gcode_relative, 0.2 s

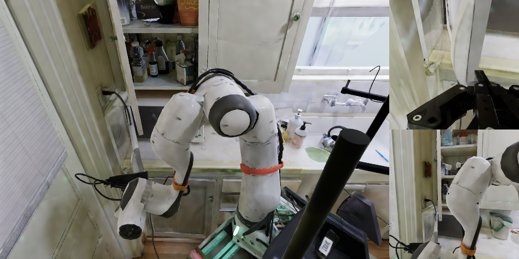R 419 267 158, 81 -46 -37, -50 -87 -1, 0. Camera -235 494 940, 60 -51 -62, -65 -76 0

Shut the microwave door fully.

G91 G1 X38.6 Y13.2 Z-0.5 A0.1 B-0.1 C-1.4 S0.3
